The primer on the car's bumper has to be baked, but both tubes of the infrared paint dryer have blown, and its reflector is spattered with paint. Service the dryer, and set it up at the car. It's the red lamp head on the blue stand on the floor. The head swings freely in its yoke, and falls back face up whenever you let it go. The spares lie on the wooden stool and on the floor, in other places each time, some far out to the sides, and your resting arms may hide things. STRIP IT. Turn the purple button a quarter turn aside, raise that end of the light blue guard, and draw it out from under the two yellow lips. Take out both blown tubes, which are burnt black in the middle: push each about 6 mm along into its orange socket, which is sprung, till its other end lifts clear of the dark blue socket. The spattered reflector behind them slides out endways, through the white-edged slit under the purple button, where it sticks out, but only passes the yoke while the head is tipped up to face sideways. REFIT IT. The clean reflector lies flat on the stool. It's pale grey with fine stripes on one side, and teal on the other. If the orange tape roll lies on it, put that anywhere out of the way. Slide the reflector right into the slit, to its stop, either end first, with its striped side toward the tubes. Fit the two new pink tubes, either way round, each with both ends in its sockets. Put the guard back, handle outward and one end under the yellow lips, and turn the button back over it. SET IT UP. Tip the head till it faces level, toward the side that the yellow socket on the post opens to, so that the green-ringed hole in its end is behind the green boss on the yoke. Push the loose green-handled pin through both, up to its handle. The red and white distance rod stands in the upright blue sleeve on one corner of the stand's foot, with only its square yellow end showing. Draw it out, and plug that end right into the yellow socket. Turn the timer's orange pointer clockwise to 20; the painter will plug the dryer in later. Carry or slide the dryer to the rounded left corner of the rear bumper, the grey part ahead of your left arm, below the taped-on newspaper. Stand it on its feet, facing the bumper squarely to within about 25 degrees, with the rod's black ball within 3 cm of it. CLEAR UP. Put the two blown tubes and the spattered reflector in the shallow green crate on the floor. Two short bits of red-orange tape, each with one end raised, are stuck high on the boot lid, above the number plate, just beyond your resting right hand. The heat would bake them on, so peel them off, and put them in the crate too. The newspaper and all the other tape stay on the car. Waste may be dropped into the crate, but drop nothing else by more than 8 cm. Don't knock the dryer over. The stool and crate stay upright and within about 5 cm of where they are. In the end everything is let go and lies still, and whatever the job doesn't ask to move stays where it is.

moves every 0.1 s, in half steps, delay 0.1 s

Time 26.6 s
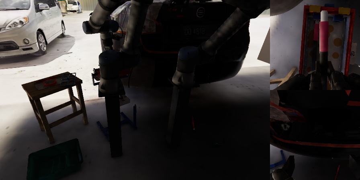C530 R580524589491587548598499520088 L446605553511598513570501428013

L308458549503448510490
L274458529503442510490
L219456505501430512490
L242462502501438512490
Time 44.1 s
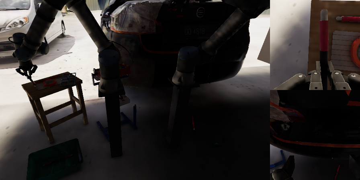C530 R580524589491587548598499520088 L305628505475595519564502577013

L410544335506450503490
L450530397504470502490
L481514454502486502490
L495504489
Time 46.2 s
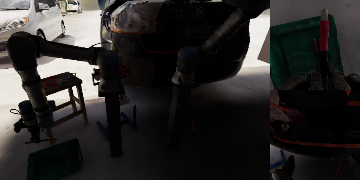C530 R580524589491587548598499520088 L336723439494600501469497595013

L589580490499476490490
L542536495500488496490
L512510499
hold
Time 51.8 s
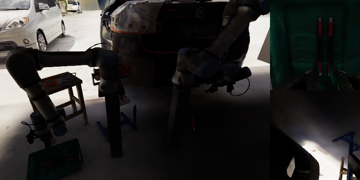C530 R644660529445568549459529414088 L350737437500600500455500589022

R529550521504480483500
R544580533505470473500
R553608544508462465500
R559632556507454459500
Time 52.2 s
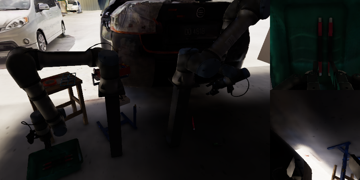C530 R651672534448574542478536409088 L350737437500600500455500589022

R560652565511448452500
R555668574510442448500
R545680577514440446500
R536690580514436444500
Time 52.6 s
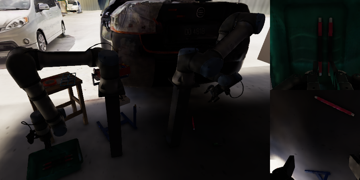C530 R660697545459585533516543411088 L350737437500600500455500589022

R523690576516436444500
R508684570514436444500
R493674559516438444500
R480660549514440446500
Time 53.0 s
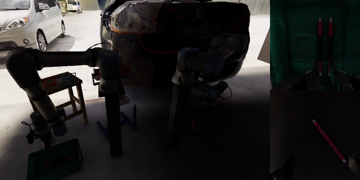C530 R664734559481594529567534434088 L350737437500600500455500589022

R470644534514444448500
R466624520513448452500
R462604506513456458500
R466582500512462464500
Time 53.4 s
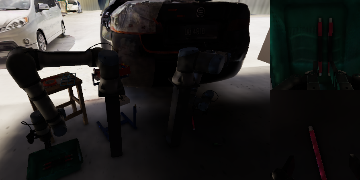C530 R659756564498594533590516460088 L350737437500600500455500589022

R467562494509470471500
R477542493507478477500
R485526494504486485500
R494510497503494494500
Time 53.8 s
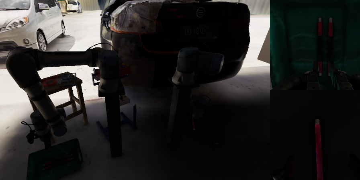C530 R653766563508592539597501477088 L350737437500600500455500589022

hold
hold
hold
hold
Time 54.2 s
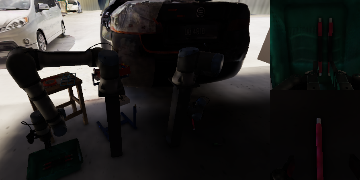C530 R653767562509591540598500479088 L350737437500600500455500589022

R500514502498500500460
R500524502498500500460
R500534504500500500460
R498532504500500500475
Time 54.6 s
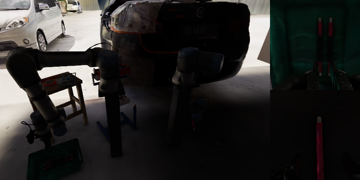C530 R653770563509591540598500479057 L350737437500600500455500589022

R498524504500500500490
R498520502
R500518500
R500522500
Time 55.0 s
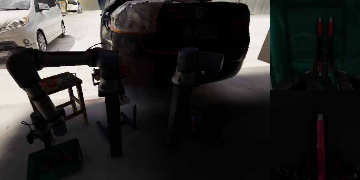C530 R653775563509591540598500479047 L350737437500600500455500589022

R502522500
R502514500500500500460
R502506500500500500460
R500500500500500500460
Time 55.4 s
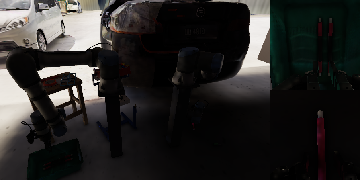C530 R653777563509591540598500479038 L350737437500600500455500589022

R500500500500500500471
R500500500500500500485
R500500500500500500488
R500500500500500500488
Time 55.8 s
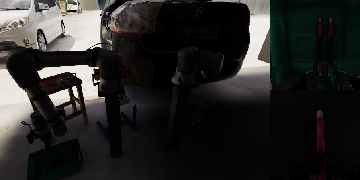C530 R653777563509591540598500479013 L350737437500600500455500589022

R500500500500500500488
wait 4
R500488500
R500476500
R500466502
R503464506
R502464504
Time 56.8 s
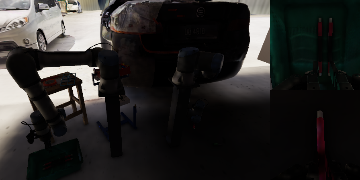C530 R652773563509591539598500479013 L350737437500600500455500589022

R502466504
R502478504
R502490504
hold
